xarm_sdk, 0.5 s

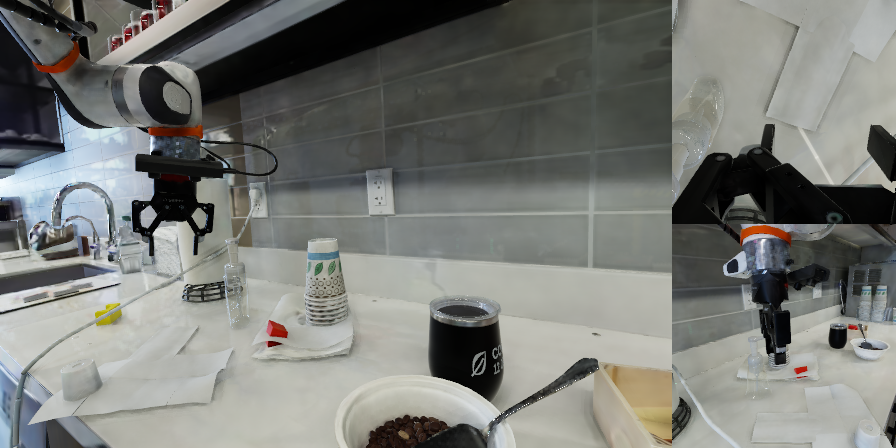R 348 355 174, -10 4 -99, -94 32 11, 68. Camera 130 -317 268, 70 71 -9, 71 -71 -6
arm.set_servo_cartesian([348.0, 354.5, 174.2, 173.8, 0.6, -108.9])
arm.set_gripper_position(686)

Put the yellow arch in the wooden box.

arm.set_servo_cartesian([319.5, 511.6, 130.9, 169.6, 1.1, -117.6])
arm.set_gripper_position(687)
